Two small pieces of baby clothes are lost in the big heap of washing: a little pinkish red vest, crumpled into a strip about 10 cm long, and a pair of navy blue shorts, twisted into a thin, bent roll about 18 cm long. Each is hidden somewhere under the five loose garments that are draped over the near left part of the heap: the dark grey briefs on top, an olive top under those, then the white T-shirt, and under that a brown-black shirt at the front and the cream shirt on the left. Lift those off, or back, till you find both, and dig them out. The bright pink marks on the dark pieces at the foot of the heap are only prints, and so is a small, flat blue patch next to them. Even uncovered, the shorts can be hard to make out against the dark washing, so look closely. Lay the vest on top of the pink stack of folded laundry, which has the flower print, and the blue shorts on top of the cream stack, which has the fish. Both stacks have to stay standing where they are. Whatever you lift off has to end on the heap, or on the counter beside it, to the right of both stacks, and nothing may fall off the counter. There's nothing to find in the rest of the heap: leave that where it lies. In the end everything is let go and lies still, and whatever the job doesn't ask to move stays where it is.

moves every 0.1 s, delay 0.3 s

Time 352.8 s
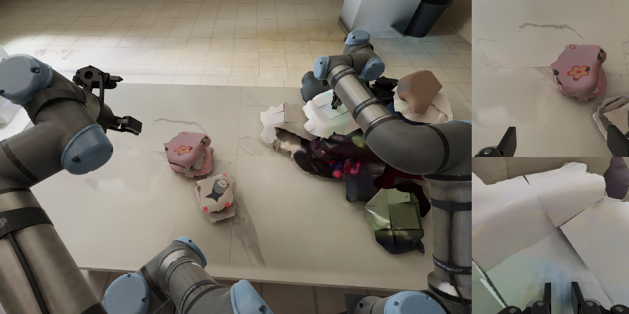C552 R611686469504600502515498599017 L421623370501587549600502493087

R500474499500500500490
R500457500500500500490
R500435500
R501419500
R501434500
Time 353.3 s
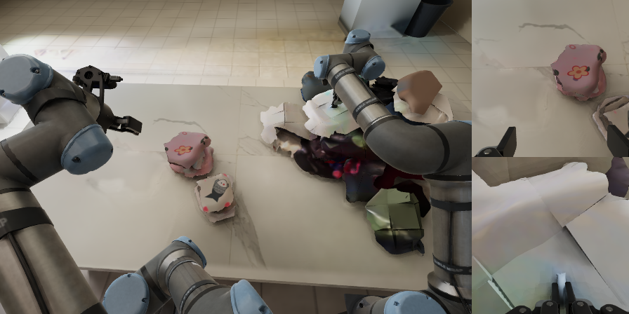C552 R611684468504600501515498599009 L421623370501587549600502493087

R501453499
R501472499
R501486499
R501493499
R501497500
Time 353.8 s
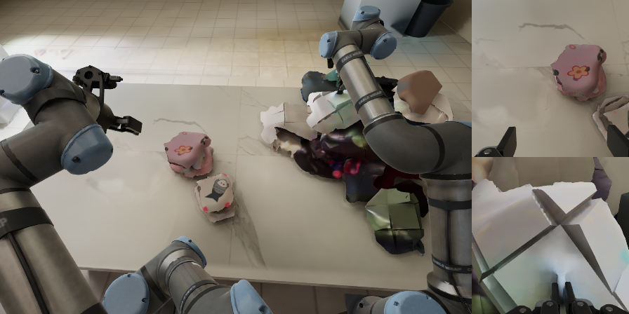C552 R611665469504600502515498599009 L421623370501587549600502493087

hold
hold
hold
hold
hold
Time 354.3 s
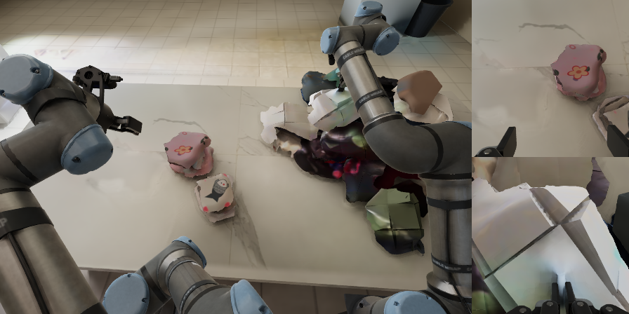C552 R611662469504600502515498599009 L421623370501587549600502493087

hold
hold
hold
hold
hold
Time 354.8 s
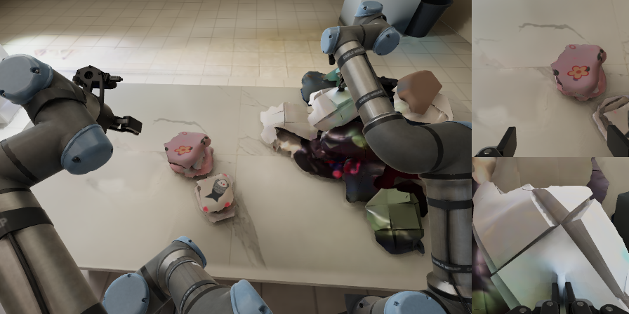C552 R611662469504600502515498599009 L421623370501587549600502493087

hold
hold
hold
hold
hold
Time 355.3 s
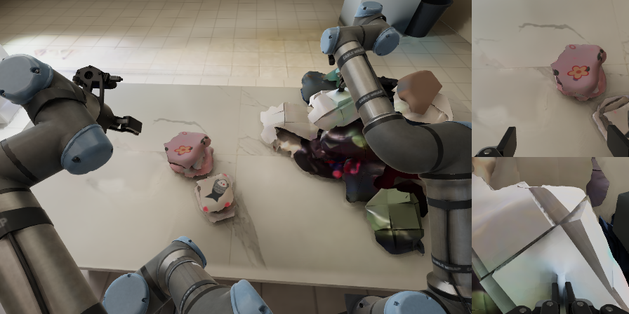C552 R611663469504600502515498599009 L421623370501587549600502493087

hold
hold
hold
hold
hold
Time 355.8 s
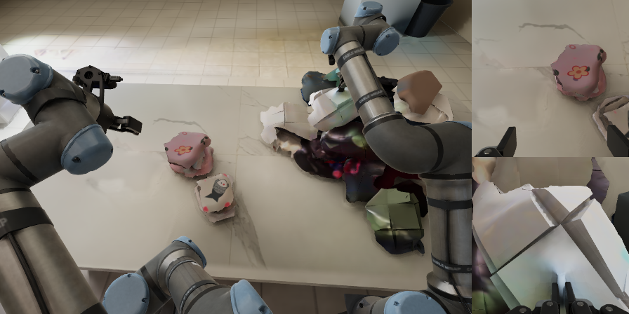C552 R611663469504600502515498599009 L421623370501587549600502493087

hold
hold
hold
hold
hold
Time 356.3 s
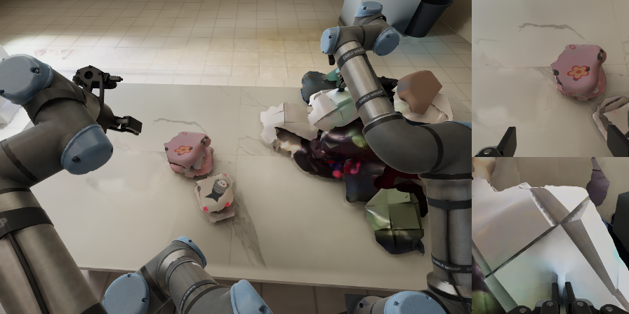C552 R611663469504600502515498599009 L421623370501587549600502493087

hold
hold
hold
hold
hold
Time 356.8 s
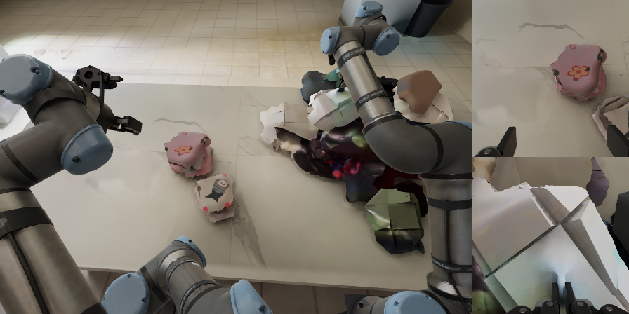C552 R611663469504600502515498599009 L421623370501587549600502493087

R499495495500505501491
R498490491500511501491
R497482482500522502491
R496473475500532502491
R494469467500539503491
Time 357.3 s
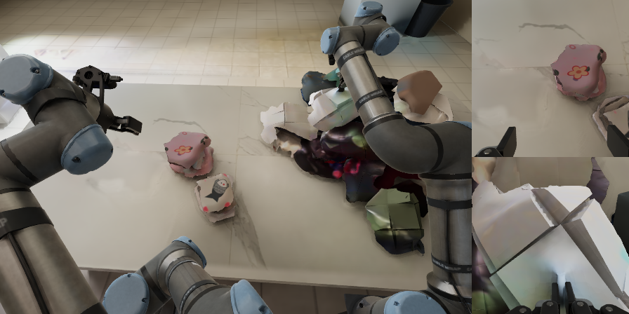C552 R611663468504600502516498599009 L421623370501587549600502493087

R492467461500544503491
R489470447500543503491
R486473436500541503491
R482481420500530502491
R478488407500519502491
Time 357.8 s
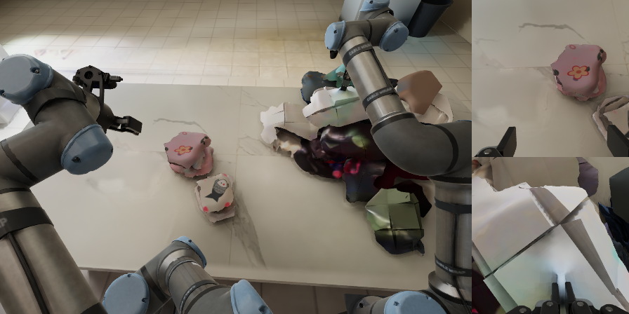C552 R610656461502600500547499588009 L421623370501587549600502493087

R475497398500510501491
R474503392500505501491
R473511390
R472517390
R472526392
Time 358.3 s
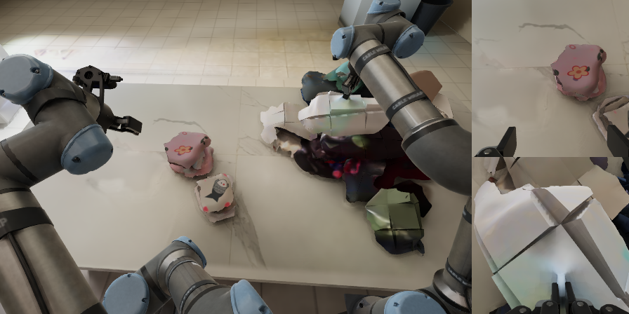C552 R604650437500600500571500571009 L421623370501587549600502493087

R471534394
R471545399
R471554403
R471563409
R471569413
